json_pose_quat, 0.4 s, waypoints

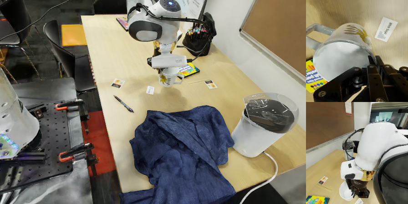R 581 175 127, 17 24 -96, -96 25 -11, 7. Camera 222 -447 653, 34 60 -72, 92 -37 13
{"arm": {"position": [0.581, 0.175, 0.127], "rotation": [0.142, -0.612, 0.777, 0.042], "gripper": 0.007}}

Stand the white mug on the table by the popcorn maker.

{"arm": {"position": [0.713, 0.084, 0.127], "rotation": [0.147, -0.543, 0.826, 0.029], "gripper": 0.000}}
